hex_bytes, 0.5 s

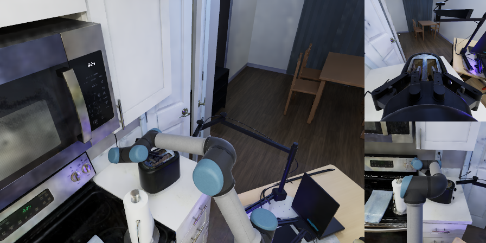R -136 910 1009, 64 51 57, 66 0 -75, 30. Camera 1121, 0 56 83, 100 0 0

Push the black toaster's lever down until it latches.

A14BBB954C0845F86FD1C
